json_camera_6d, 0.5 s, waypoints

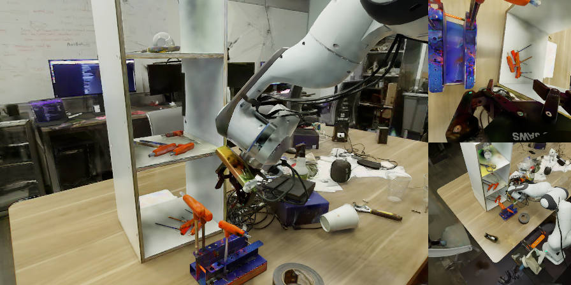R 33 177 864, -46 77 45, -56 -64 52, 78. Camera 596, -1 -96 -29
{"arm": {"position": [0.033, 0.177, 0.864], "rotation": [-0.689, 0.009, -0.725, -0.560, -0.641, 0.525], "gripper": 0.078}}

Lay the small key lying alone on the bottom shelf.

{"done": true}
